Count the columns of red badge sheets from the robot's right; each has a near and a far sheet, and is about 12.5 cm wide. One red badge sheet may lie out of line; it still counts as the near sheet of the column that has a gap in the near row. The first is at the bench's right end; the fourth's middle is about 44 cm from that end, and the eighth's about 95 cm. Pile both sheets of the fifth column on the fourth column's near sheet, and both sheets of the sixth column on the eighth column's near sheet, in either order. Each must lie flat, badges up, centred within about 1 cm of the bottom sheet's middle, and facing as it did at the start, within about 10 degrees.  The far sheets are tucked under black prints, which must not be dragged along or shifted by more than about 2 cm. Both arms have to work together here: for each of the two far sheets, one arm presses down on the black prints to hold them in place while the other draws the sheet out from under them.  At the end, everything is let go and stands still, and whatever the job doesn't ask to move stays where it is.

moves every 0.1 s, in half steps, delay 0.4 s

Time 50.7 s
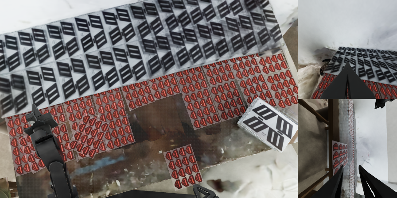C574 R548827253438522576493403522038e637774199 L400778324459517589591500542000e424814218

R498554542513504498500
R487526552510502499493
R485510565506502497493
R486496559505502498488
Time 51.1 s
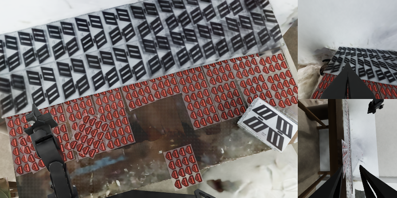C574 R549837250437507577499400508042e631782197 L400778324459517589591500542000e424814218

R490494547507502499493e488514509
R493494530504502500468e490512501
R499496522504504500472
R503498511503502499486
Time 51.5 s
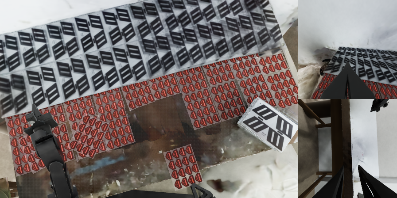C574 R547842257437505578498400505034e626789199 L400778324459517589591500542000e424814218

R503502511
R501502510
R501502510
R501482507
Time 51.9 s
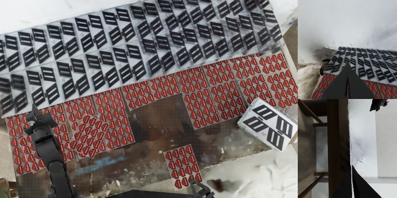C574 R545841261437503578499400503001e625790200 L400778324459517589591500542000e424814218

R502460505
R505424512
R512394520502498501499
R523412545500498500499
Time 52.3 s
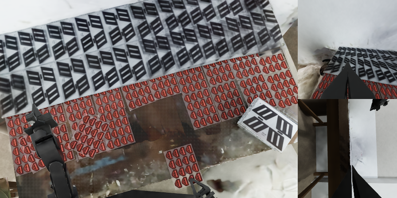C574 R545841262438503578499400503001e626789200 L400778324459517589591500542000e424814218

R523434570501498503499
R524460577500498500499
R529472573499498497499
R533476573498500495499
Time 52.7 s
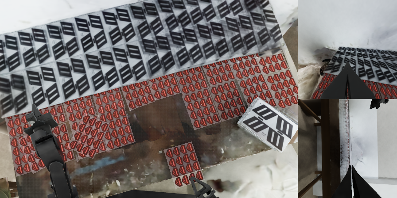C574 R545831264438507578498400507001e630784201 L400778324459517589591500542000e424814218

R534478575500500496499
R537480575500500496499e508484523
R542488578497502494499
R541488579497504494499
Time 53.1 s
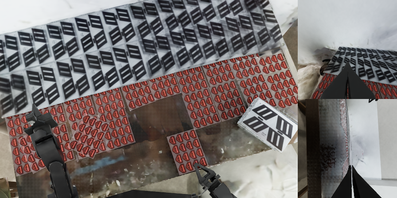C574 R549826277437510577498401511001e633779207 L400778324459517589591500542000e424814218

R536484581498502495499
R536484581497502496499
R538488580498502495499
R536486581497502496499
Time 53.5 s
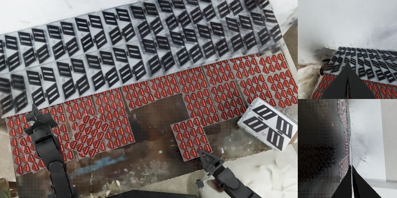C574 R554824290437514576497401516001e634777212 L400778324459517589591500542000e424814218

R528486582496502498499
R527484581499502497499
R527488581499502497499
R528494574496502498499
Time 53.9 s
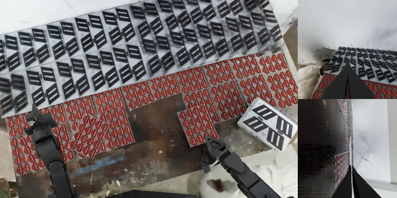C574 R560823304437520575493402520001e634774218 L400778324459517589591500542000e424814218

R525494564
R521494553499504497499
R514506533
R506512519
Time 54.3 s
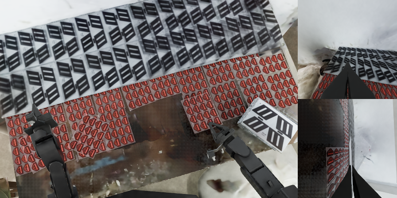C574 R565822318437524574491403524001e632773225 L400778324459517589591500542000e424814218

R502518508
R502518505
R503518504
R501520503
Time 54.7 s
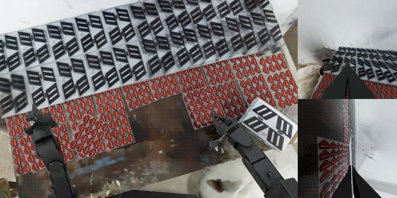C574 R568823325439526574491404526001e630774230 L400778324459517589591500542000e424814218

R499520502
R498520499
R499516497
R498512495
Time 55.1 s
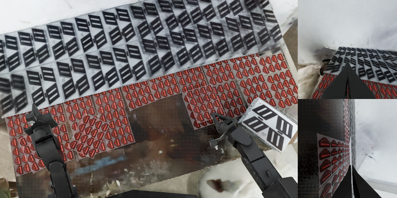C574 R569825327439525575491404525001e629775231 L400778324459517589591500542000e424814218

R497508496
R497506496
R497506496
R497506496
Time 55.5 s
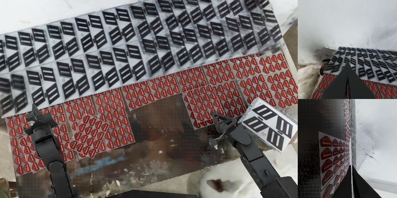C574 R569827327439525575491404526001e628776231 L400778324459517589591500542000e424814218

R497506496
R497504496
R498502499
R498502499
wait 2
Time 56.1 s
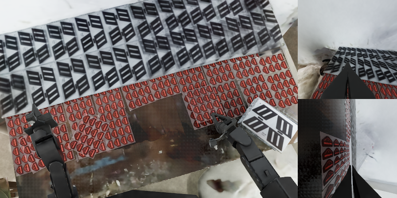C574 R569828327439526575491404525001e628777231 L400778324459517589591500542000e424814218

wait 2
R496500491499498502499
R490502481499494502499
R492508482
R499510490
R502506496
R500508500
R501512498492502498514
